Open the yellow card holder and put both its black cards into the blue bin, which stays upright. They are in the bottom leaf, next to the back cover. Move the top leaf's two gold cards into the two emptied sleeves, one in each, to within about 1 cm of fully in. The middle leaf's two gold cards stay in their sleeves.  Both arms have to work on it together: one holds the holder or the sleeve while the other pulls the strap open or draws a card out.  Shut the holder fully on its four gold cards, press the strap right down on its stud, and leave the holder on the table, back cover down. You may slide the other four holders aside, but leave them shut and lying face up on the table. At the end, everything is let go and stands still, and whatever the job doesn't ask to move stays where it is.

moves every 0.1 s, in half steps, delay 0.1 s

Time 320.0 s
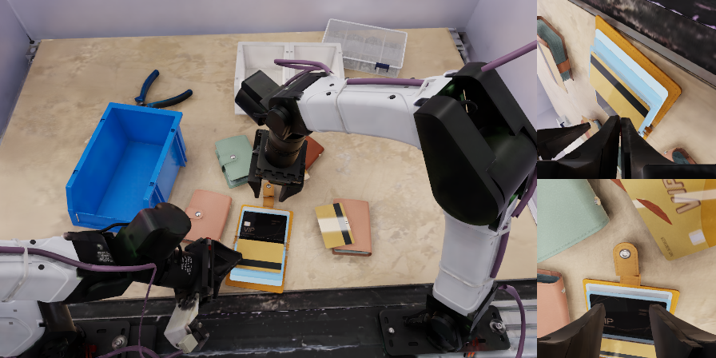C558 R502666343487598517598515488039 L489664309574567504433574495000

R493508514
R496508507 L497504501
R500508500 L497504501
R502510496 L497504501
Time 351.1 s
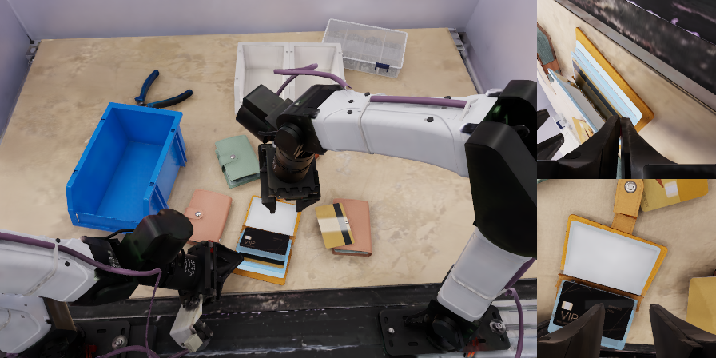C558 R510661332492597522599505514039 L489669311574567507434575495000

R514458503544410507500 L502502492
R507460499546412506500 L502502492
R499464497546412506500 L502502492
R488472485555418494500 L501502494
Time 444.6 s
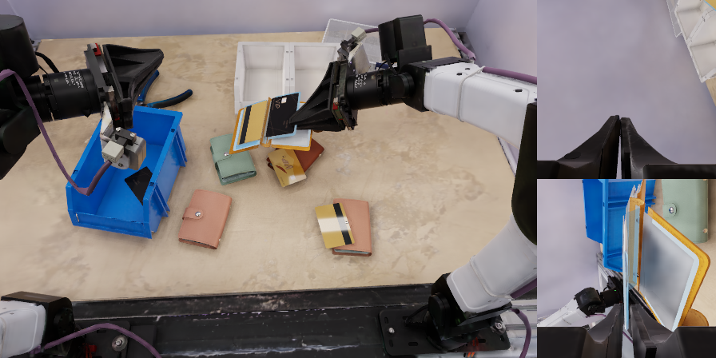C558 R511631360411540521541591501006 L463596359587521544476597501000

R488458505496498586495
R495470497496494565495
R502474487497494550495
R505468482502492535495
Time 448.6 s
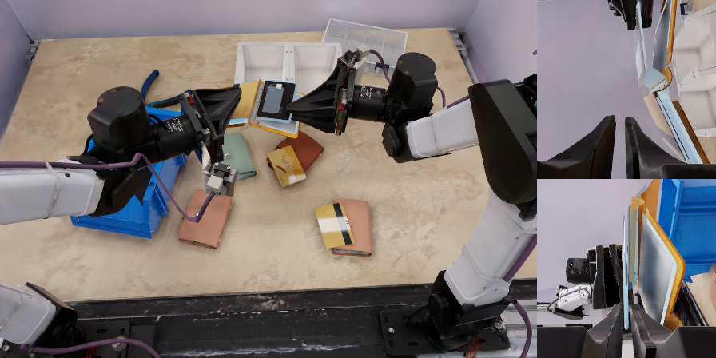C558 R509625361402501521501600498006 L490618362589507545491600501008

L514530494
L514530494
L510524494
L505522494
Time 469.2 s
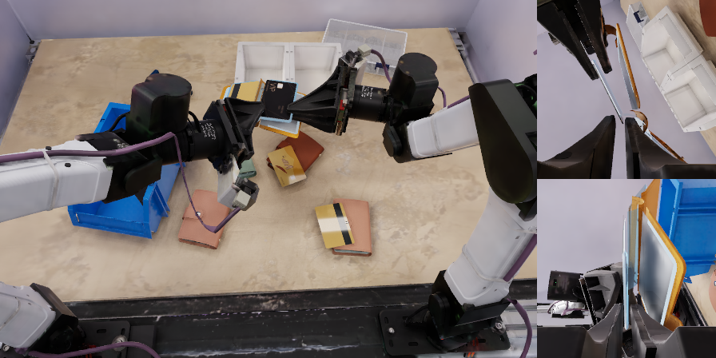C558 R509625361402501521501600498006 L498623358582538544456590504008

L500498500497500483500
L501498498498502481500
L501498498499502479500
L503498499499504479492
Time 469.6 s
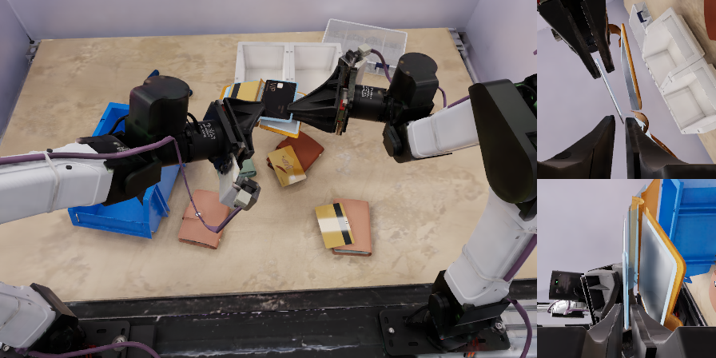C558 R509625361402501521501600499006 L498623358583535544460592502008

L503500499500504478492
L504496500501504480500
L504494497501504485500
L504494497501504489500
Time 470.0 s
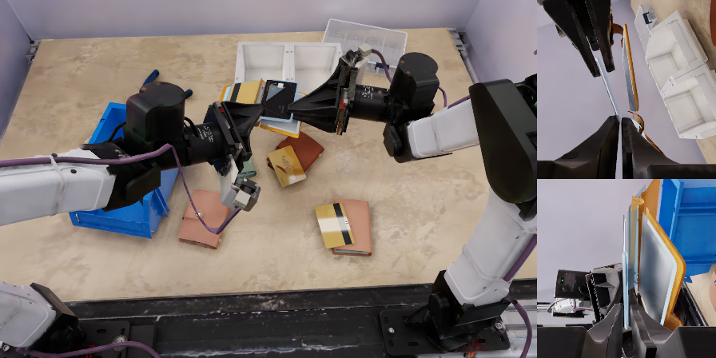C558 R509625361402501521501600498006 L498623358585530544466594501002

L503494499502504492500
L503496499502502492500
L501496498502502492500
L503496499502504492500
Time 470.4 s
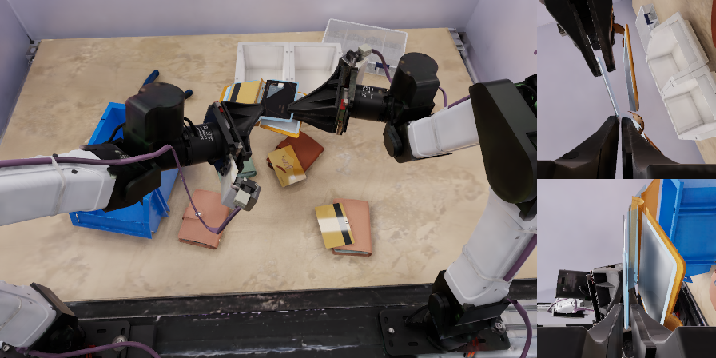C558 R509625361402501521501600498006 L498623358585529544467595501001

L501496498
L504496497
L504496497
L500496500
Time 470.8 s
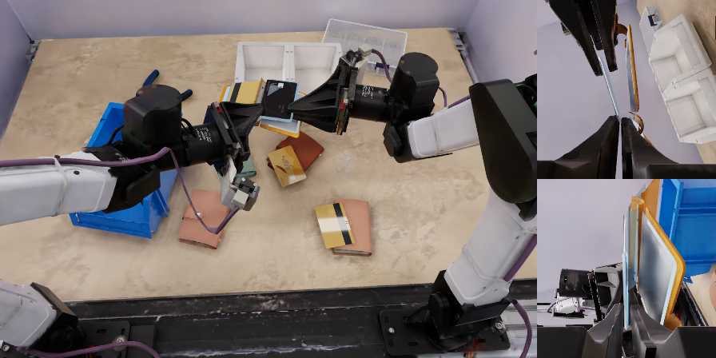C558 R509625361402501521501600498006 L498623358586527543470595501001

L500496500
L500496500
L500496500
L500496500
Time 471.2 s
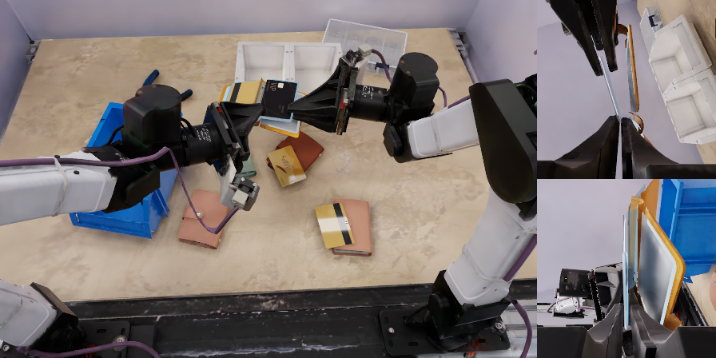C558 R509625361402501521501600498006 L498623358587526543470595501001

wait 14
L497496501500498496500
L495496502499498488500
L490496502499498484500
L487494503497500480500
R504498502 L489490503497500480500
R504498505 L488490505497500480500
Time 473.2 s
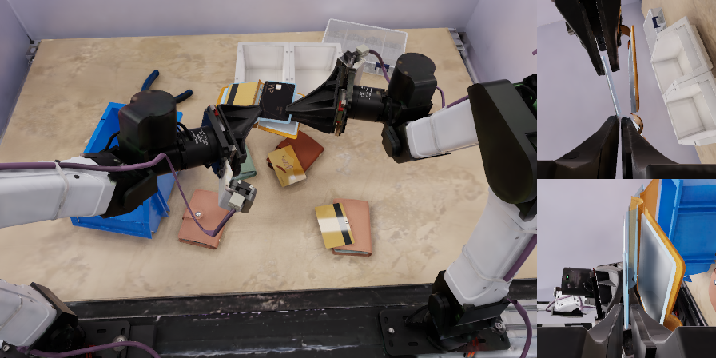C558 R508625361402501520501600499006 L497624357588523542475597501001

R506498505 L486488509497498480500
R504498505 L484486510498496481500
R504498505 L486488511498494486500
R504498505 L487488512499494488500
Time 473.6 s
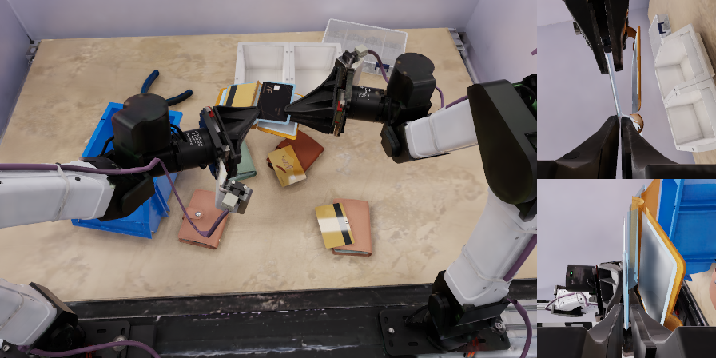C558 R508625360402501519501600499006 L496623357590518540481598500001

R504500505 L488490514500494491500
R504500505 L488490514499494493500
R504500505 L488490514501492494500
R504500505 L488490514501492494500
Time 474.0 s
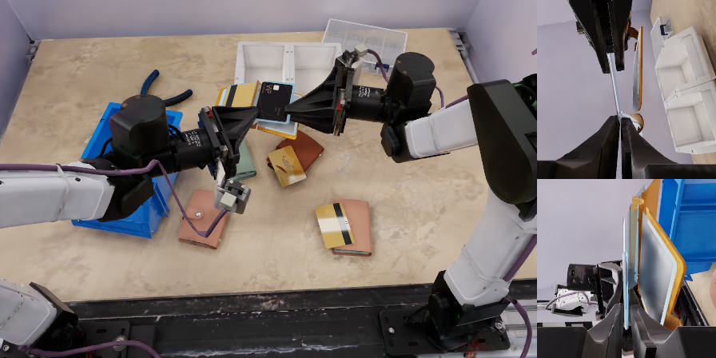C558 R508625360402501519501600498006 L496623357591516539483599499001

R504500505 L488492514500492496500
R504500505 L491492513502492496500
R505502503 L491492513501492498500
R505502503 L491494513503492499500
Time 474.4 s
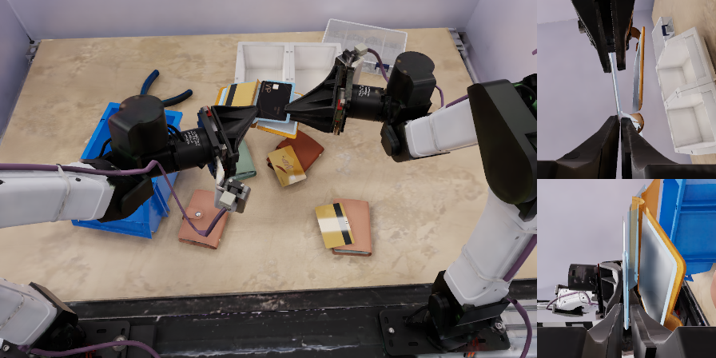C558 R508625360402501519501600499006 L496623357591515539485599498001

R505504503 L492496512503494499500
R505504503 L493496510
R506504501 L494496508
R505506498 L496498507
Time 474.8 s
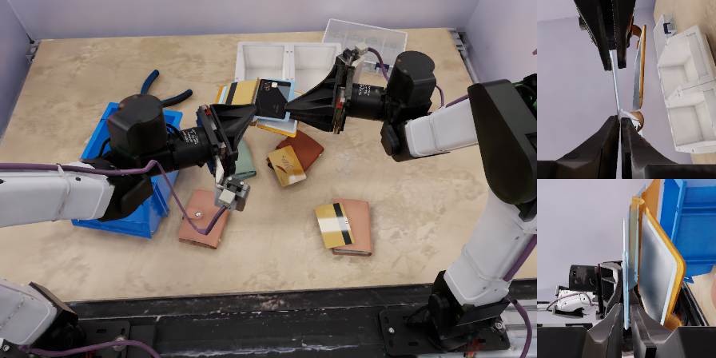C558 R508624361402501520501600499006 L496622357591514540486599499001

R505506498 L498498504
R506506496
R506506496
R505506494
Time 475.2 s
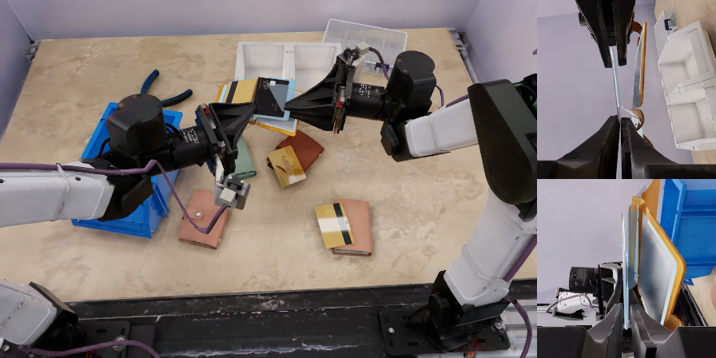C558 R508624362402501521501600499006 L495622358590514541486599499001

R505506494
R505506494
R505506494
R505506494
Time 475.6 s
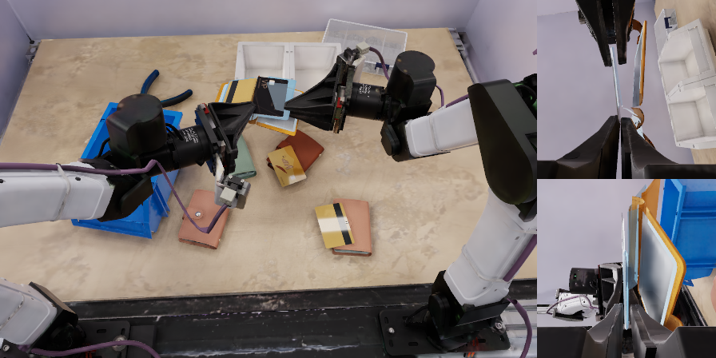C558 R508624362402501522501600499006 L495622358590514542486599499001

R505506494 L501502498501502498500
R505506494 L499504497500502496500
R503506495 L496506498498502495500
R501506494 L494508499497502492500
R501506494 L494508499496502494500
R501506494 L491510500495502493500
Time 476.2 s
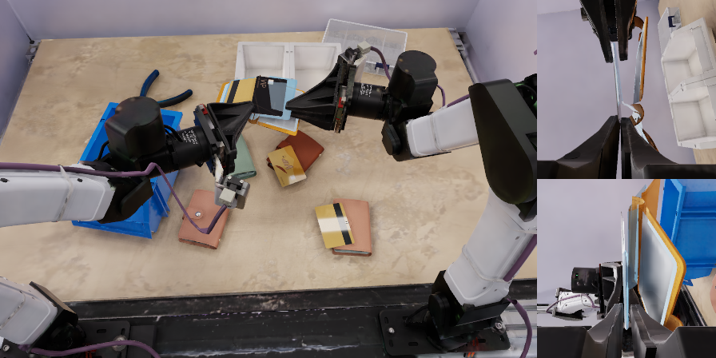C558 R508624362402501522501600499006 L494622358590511543488599500000

R501506494 L489510499495502493500
R501506494 L489510499495502493500
R501506494 L492512498494502495500
R501506494 L496514498494504499500
